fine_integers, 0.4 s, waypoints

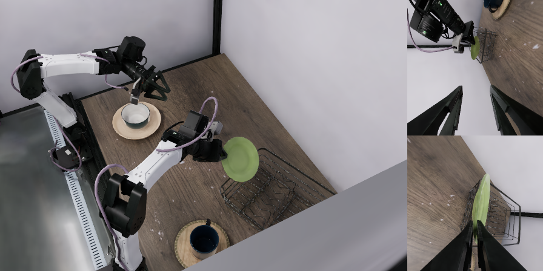R 415 -117 205, 70 -7 -71, 50 -65 56, 6. L 334 152 282, 47 -82 -32, -18 27 -95, 45. Camera 38 -725 1232, 28 55 -79, 89 -45 0
41548,-11722,20491,23811,10460,9359,568,33382,15201,28195,-6233,22576,-16221,4543

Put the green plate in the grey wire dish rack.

41460,-12728,19349,23830,10266,8841,0,33417,15174,28219,-6240,22594,-16220,4542
